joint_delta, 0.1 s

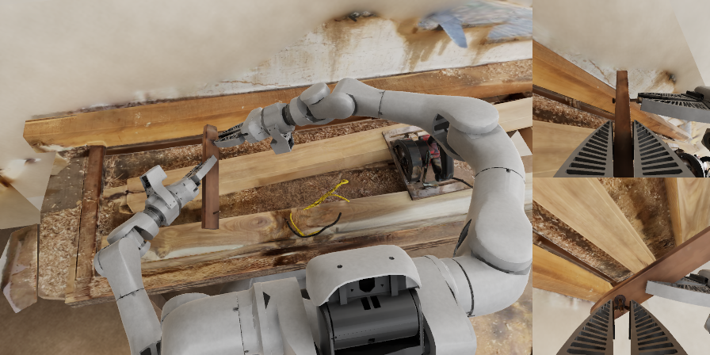R joints 11 -33 -98 -88 -91 26 -9, 587 160 257, 25 75 -61, -86 46 21, 22. L joints 84 15 -25 -111 -50 58 -30, 542 206 220, 75 -60 -26, -26 -64 72, 27. Camera -115 138 1203, 51 -8 -86, -16 -99 0

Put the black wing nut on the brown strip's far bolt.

R463489543492589525570478 L500500500499499501501473
